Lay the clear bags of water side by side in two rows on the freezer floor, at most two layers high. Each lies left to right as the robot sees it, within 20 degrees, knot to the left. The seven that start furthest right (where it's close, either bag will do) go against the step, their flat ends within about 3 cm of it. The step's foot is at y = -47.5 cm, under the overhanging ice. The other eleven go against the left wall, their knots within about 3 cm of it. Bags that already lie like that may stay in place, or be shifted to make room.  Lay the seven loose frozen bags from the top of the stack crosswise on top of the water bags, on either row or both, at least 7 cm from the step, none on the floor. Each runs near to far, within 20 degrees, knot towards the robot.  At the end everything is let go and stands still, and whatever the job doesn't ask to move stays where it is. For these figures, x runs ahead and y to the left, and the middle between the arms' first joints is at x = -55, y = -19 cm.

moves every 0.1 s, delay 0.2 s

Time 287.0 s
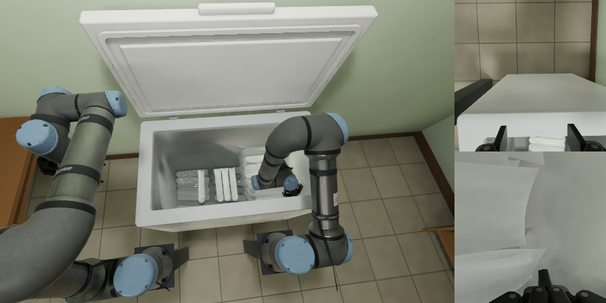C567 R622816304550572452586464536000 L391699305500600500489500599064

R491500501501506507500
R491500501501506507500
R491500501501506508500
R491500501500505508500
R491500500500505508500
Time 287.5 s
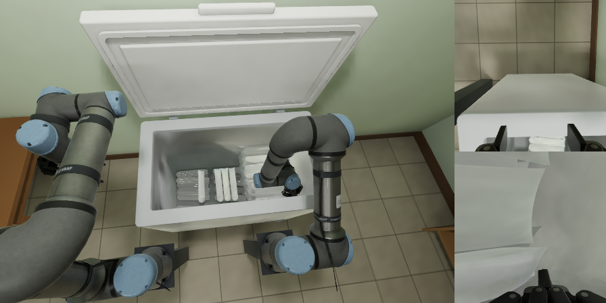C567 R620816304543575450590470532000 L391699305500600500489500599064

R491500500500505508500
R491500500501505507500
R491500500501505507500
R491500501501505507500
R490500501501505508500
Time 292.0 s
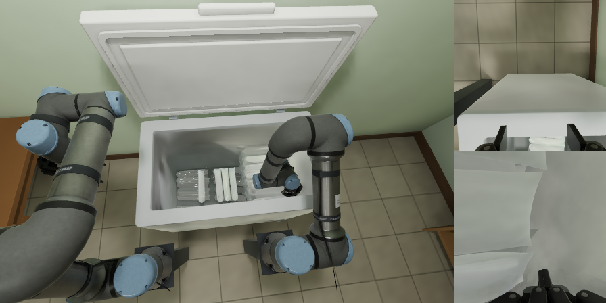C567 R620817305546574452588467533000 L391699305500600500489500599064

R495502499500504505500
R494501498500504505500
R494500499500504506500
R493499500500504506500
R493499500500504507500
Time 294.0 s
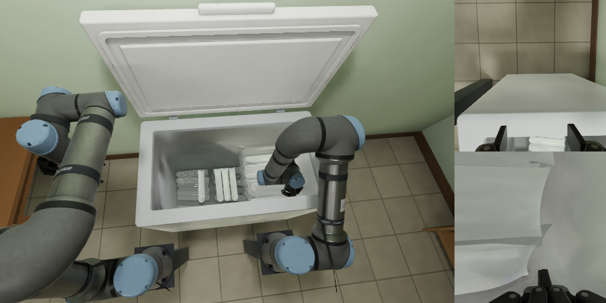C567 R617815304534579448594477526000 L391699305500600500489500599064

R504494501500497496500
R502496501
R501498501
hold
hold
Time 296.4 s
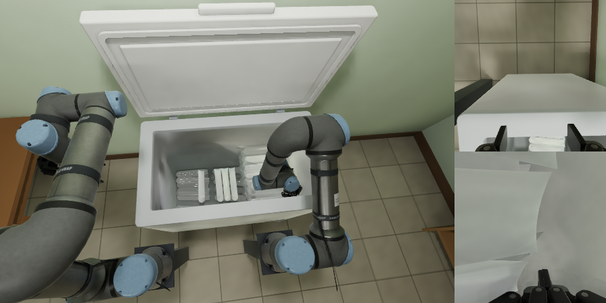C567 R620819304546575452589467533000 L391699305500600500489500599064

R485502498500510514500
R484502498500511515500
R484501498500511515500
R483501498500511515500
R483501498500511515500
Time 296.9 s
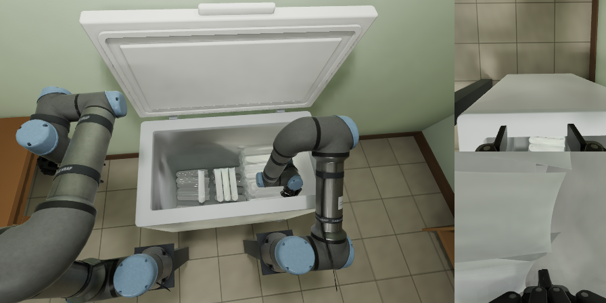C567 R616820303531579447595479525000 L391699305500600500489500599064

R483501499500510515500
R484501499500508513500
R484500499500506510500
R485500499500505507500
R485500499500504505500
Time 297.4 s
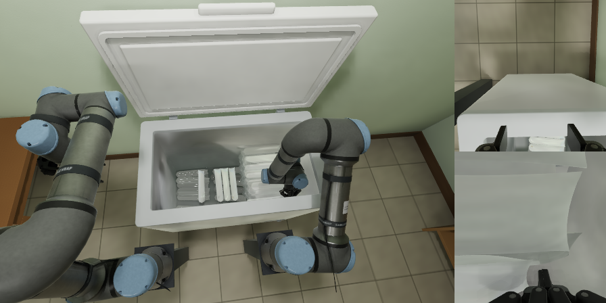C567 R611821302513582445599494515000 L391699305500600500489500599064

R485500499500503504500
R485500499500503504500
R485500499499502504500
R485500499499502504500
R494496500500501502500
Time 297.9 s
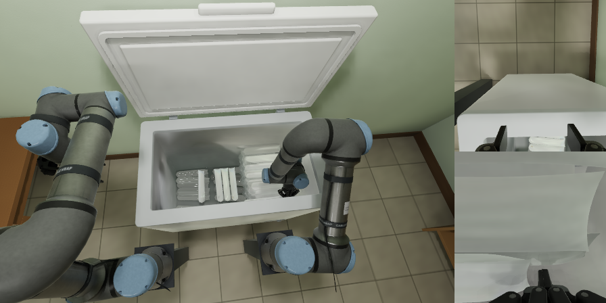C567 R606820302506583444599500511000 L391699305500600500489500599064

R502493501500500499500
R506493501
R507488502
R505485503
R503481504
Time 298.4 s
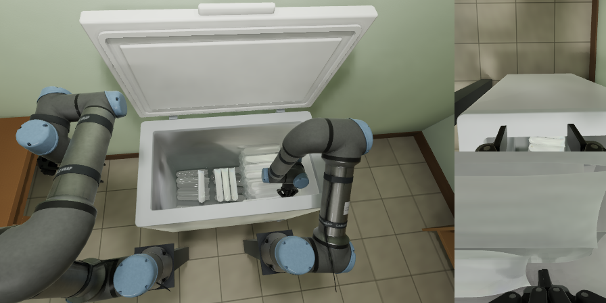C567 R606819302505583444599501510000 L391699305500600500489500599064

R501479505
R501477505
R500482504
R500482504
R500481505
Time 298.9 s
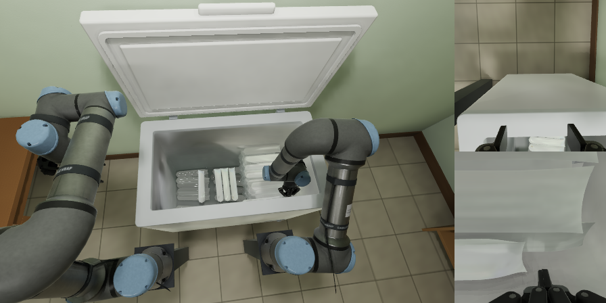C567 R606814303506583444599500511000 L391699305500600500489500599064

R500479505
R500478506
R500477506
R500482504
R495483502500500500540
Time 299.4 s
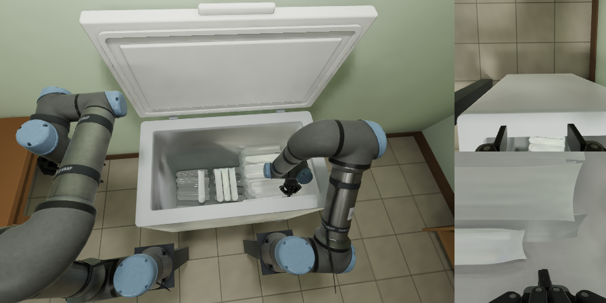C567 R606807305506583444599500510000 L391699305500600500489500599064

R491484501500500500540
R490487500500500500540
R491490500500500500540
R494494499500500500540
R496497499500500500539
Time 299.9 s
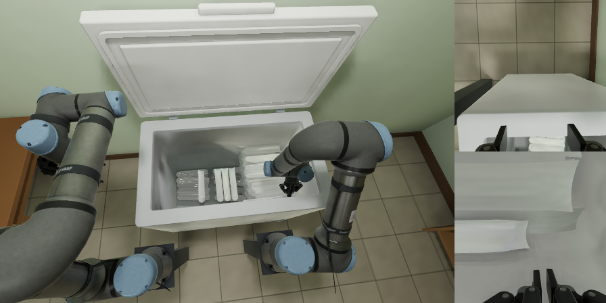C567 R605802305506583444599500511017 L391699305500600500489500599064

R498499500500500501525
R499500500500500501524
R499500500500500501518
R500500500500500500506
hold
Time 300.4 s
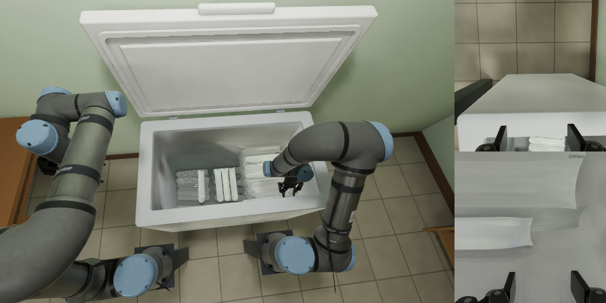C567 R604801305506583444599500511061 L391699305500600500489500599064

hold
R497501502499497501500
R486502506495489504500
R470503512489477508500
R451504517482464512500
R432504520474452517500
R415502519467442520500
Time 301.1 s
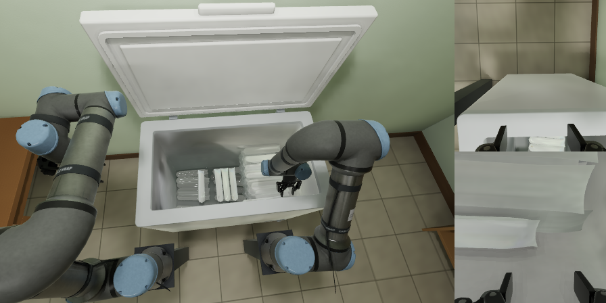C567 R601801307508581442598504519064 L391699305500600500489500599064

R402498516460437522500
R395494510456434522500
R392489503453436520500
R396485496453440517500
R404483491455447514500
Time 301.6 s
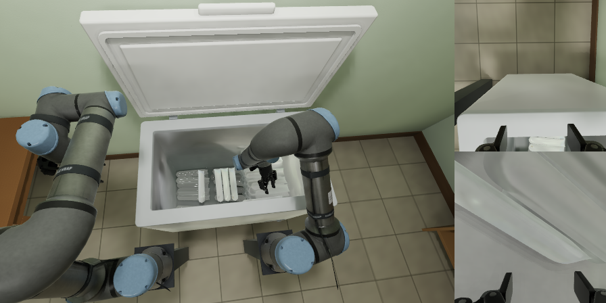C567 R572801313536560428563541566064 L391699305500600500489500599064

R419484488461457510500
R439487488470468507500
R461491491480480504500
R477495494488488502500
R489498496494494501500
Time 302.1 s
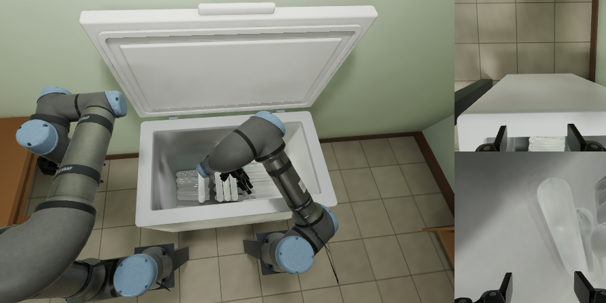C567 R547797310564537433524574563064 L391699305500600500489500599064

R495500498497497500500
R498501498
hold
hold
hold
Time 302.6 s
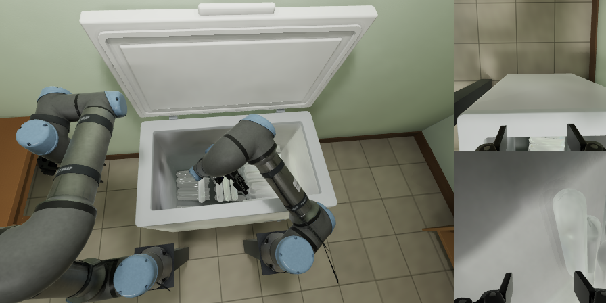C567 R544796310567534434520577560064 L391699305500600500489500599064

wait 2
R499509502498497504500
R495530504494491512500
R492550507489485519500
R491555508488484521500
R493544506491487517500
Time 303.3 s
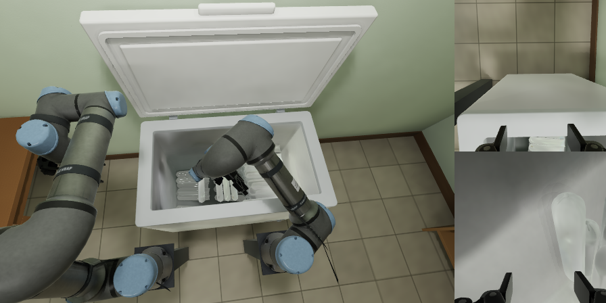C567 R544799310568535435516579559064 L391699305500600500489500599064

R495530504494491511500
R497516502497495506500
R499508502498497503500
R499504501
R500502501
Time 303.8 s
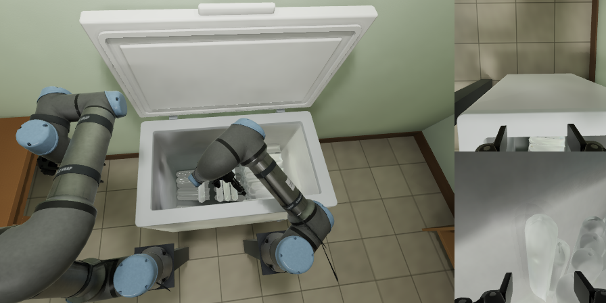C567 R542811311570540441496585552064 L391699305500600500489500599064

hold
hold
hold
hold
R504501497502500500494
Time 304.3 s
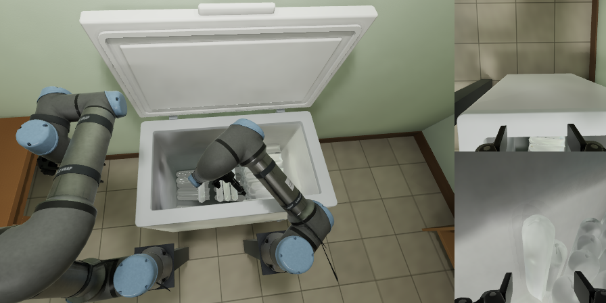C567 R542812311570540441494585552064 L391699305500600500489500599064

R509503493503500500494
R513504489505500500494
R515505487505500501490
R516505486506500501500
R514505489505500501500
R514506489504500501500
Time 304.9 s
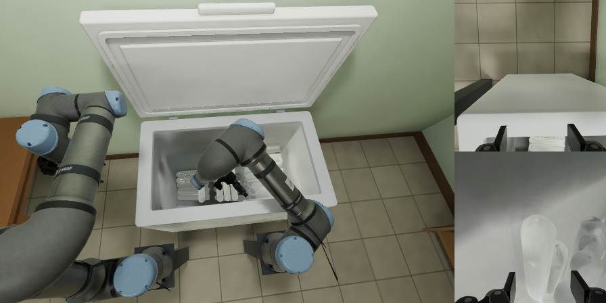C567 R545813308570543443494584555058 L391699305500600500489500599064

R514507489
R515508488
R516509487
R517510486
R518511485
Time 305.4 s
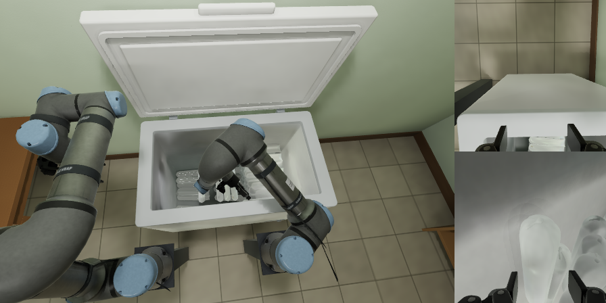C567 R549815305570545444493582557054 L391699305500600500489500599064

R517510486
R515509488
R512507490
R510506492
R509505493
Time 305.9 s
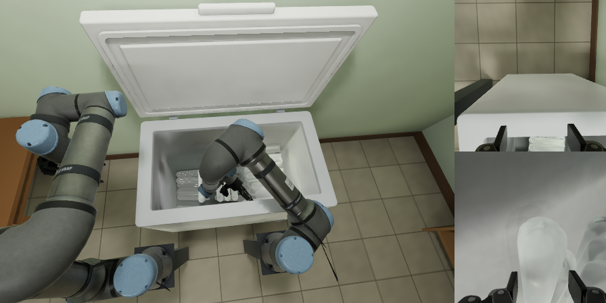C567 R554818302570545444493581558054 L391699305500600500489500599064

R509504493
R508504494
R507502494
R505499495
R503498496
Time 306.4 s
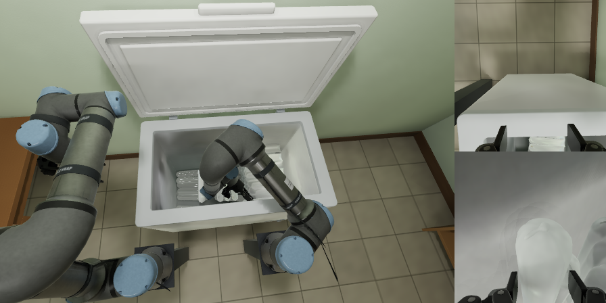C567 R556820299570545444493581558054 L391699305500600500489500599064

R502498497
R501498498500501500460
R500498499500501500460
R499499499500501500460
hold
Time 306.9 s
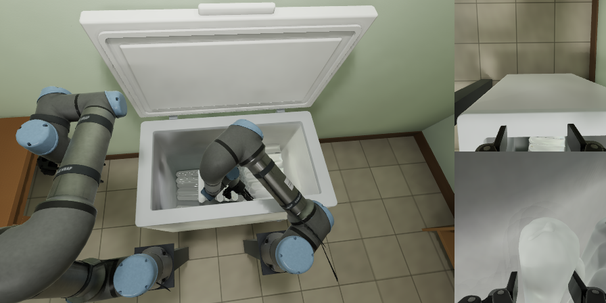C567 R557819298570545444493582557054 L391699305500600500489500599064

R500499500500500500460
R500500500500500500460
R500500500500500500460
hold
hold
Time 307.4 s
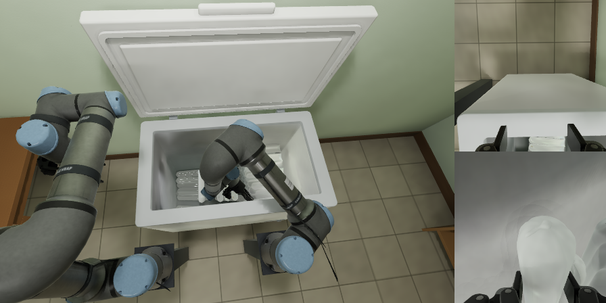C567 R557819298569545444494582558044 L391699305500600500489500599064

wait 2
R499495503499501505490
R499490505499502510490
R498485507498503515490
R497481507498503516490
R497479506499504517490
R497478506499503516490
R497477506499503516490
R498482504499503512490
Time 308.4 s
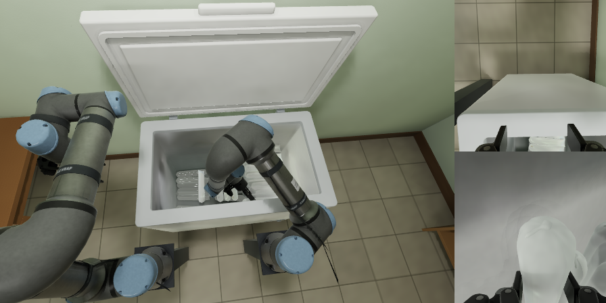C567 R556814300560554441483581556044 L391699305500600500489500599064

R498482504499503513490
R498481504500503513490
R497479504500503514490
R497479504500503515490
R497478504500503516490
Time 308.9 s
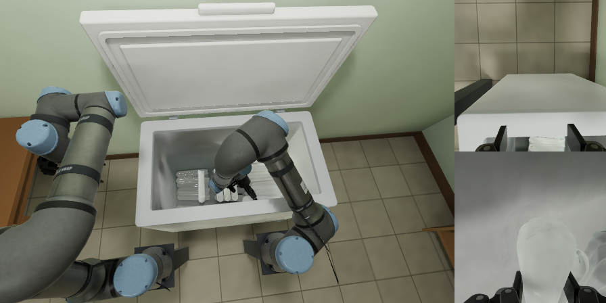C567 R556809301551560439475579556044 L391699305500600500489500599064

R497478504500503516490
R497477504500503517490
R497479503500503515490
R497478503500503516490
R497478503500504517490
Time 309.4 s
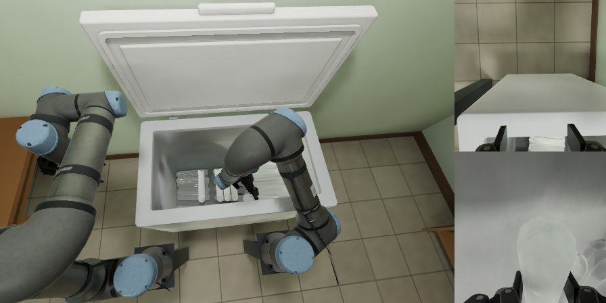C567 R555802302538568437464574557044 L391699305500600500489500599064

R497477503500504518490
R498481503500503515490
R498480502501503516490
R497480502501504517490
R497478502501504519490
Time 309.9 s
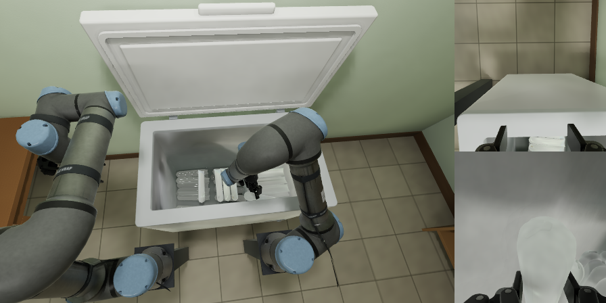C567 R554796303524573436455567559044 L391699305500600500489500599064

R496477501502505521490
R496476501502505522490
R496478501502504521490
R497478500501503515490
R498478500501502510490
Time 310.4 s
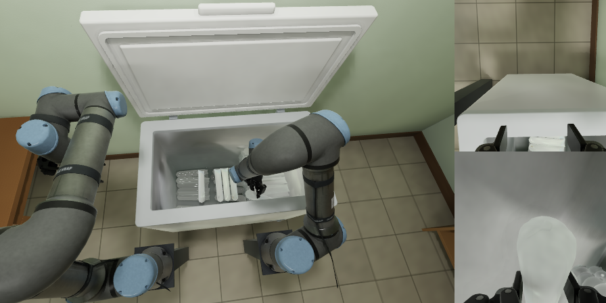C567 R553789304506576436445556562044 L391699305500600500489500599064

R499477500501501506490
R500482500
R500487500
R500493500
R500496500
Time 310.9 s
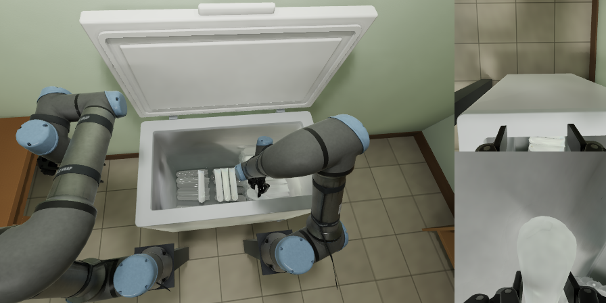C567 R553782304496577437441549564044 L391699305500600500489500599064

hold
hold
hold
hold
hold
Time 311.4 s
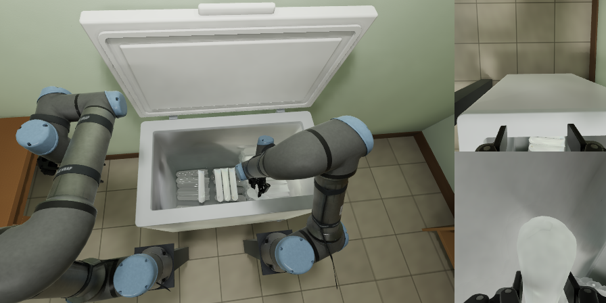C567 R553781304496577437440549564044 L391699305500600500489500599064

hold
R494500502500500498490
R480497506499500495490
R459493510499500490490
R434488513500500484490
R411483511501499480490
R394479505502499476490
R385475496504499475490
R386474487505499476490
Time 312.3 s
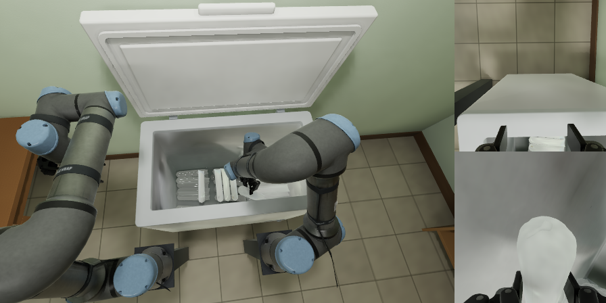C567 R539779307505577436446556563044 L391699305500600500489500599064

R397475480506499479490
R420480480505500484490
R446486484504500489490
R468491490502500493490
R483495495501500497490
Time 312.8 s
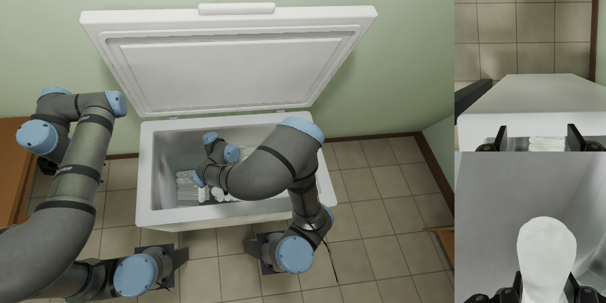C567 R506771303524576440461564566044 L391699305500600500489500599064

R492498498
R496499499
R498500499
hold
hold
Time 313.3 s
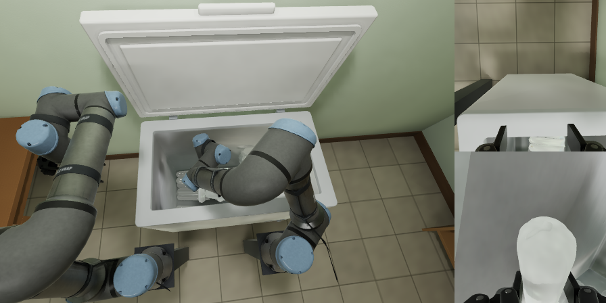C567 R502770302526576441462565567044 L391699305500600500489500599064

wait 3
R498503503500499501490
R491510509500496503490
R480522520501491507490
R468537532501486512490
R456554543502480517490
R445570553503474521490
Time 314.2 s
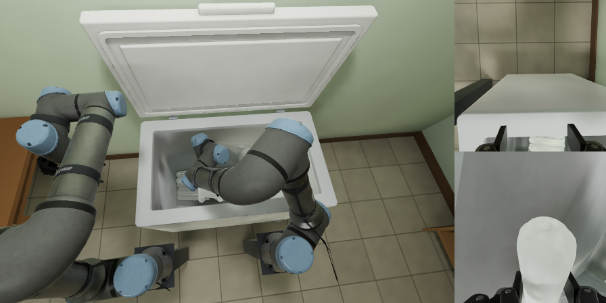C567 R499773304526577442457563565044 L391699305500600500489500599064

R438586561503469524490
R433600565504465526490
R449580551503472521490
R449589551504470521490
R450596551505467522490
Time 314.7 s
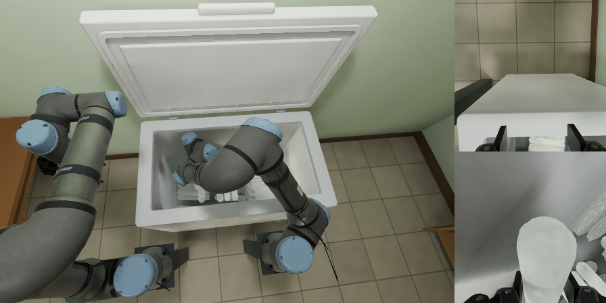C567 R481796321522585452427547549044 L391699305500600500489500599064

R448609553506463523490
R460589542505470518490
R462594540505469518490
R466595537506469517490
R468600536506467517490
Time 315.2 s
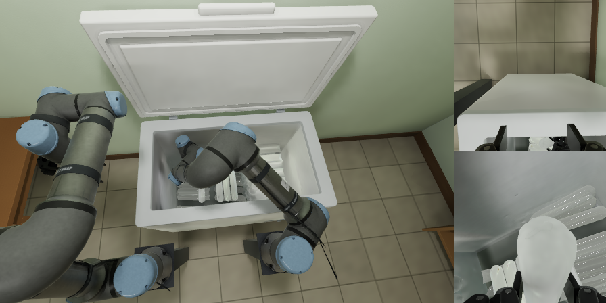C567 R468822334517591462408529526044 L391699305500600500489500599064

R472599533507467517490
R478591528507470515490
R484577521506475512490
R490557515504481508490
R494537509503488505490
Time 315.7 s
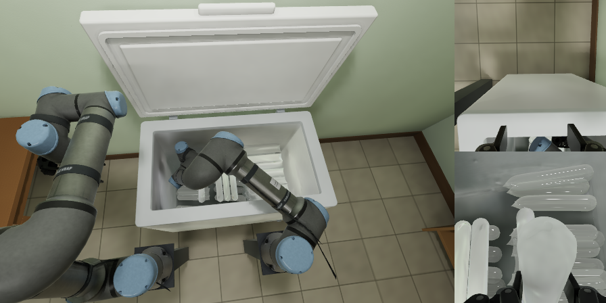C567 R458852345511596473401509493044 L391699305500600500489500599064

R497522505502493503490
R499512503501496501490
R500506501
R501503501
R501502500
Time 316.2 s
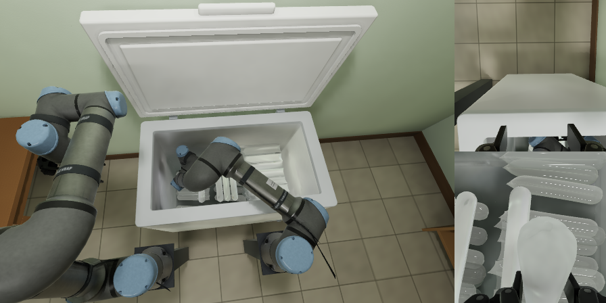C567 R456861348509597477402505483044 L391699305500600500489500599064

hold
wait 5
R499505501
R499511501
R499516501
R499520502
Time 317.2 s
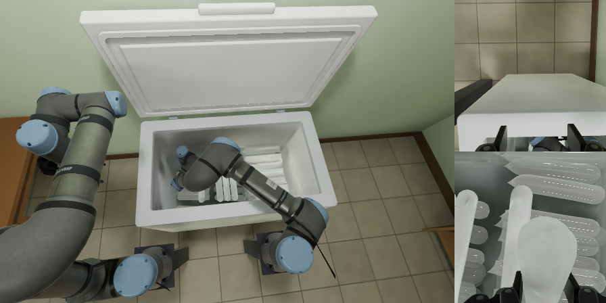C567 R457862348510597477402506482044 L391699305500600500489500599064

R500520497
R500519492498501500490
R501516489
R502515486498501499490
R503515485498501499490
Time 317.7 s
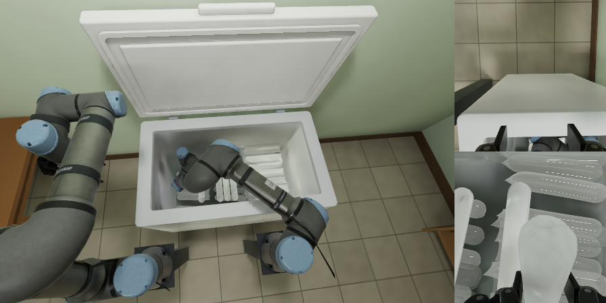C567 R456868347510597476402505482044 L391699305500600500489500599064

R503513486
R503515485498501499490
R502516485497502499490
R502515486497502499490
R502516485497502499490
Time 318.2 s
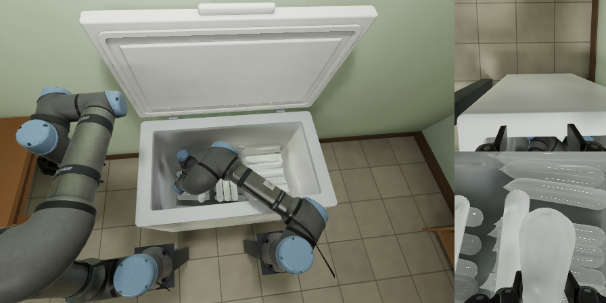C567 R457871342510596474402506483044 L391699305500600500489500599064

R502516485497501498490
R502516485497501498490
R502517486497501499490
R502518486497501499490
R502517487497502499490
